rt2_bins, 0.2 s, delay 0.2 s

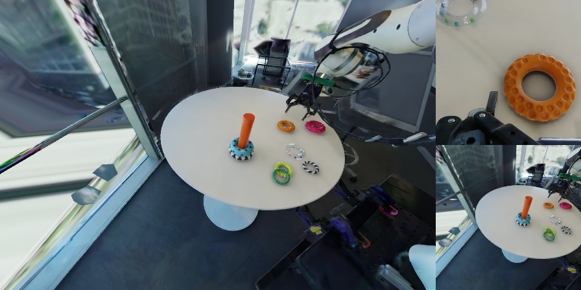R 617 -134 57, -18 69 -70, 97 25 0, 87. Camera 276 507 469, 60 -35 -72, -48 -88 2

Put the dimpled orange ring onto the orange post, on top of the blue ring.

0 127 132 117 128 128 128 2
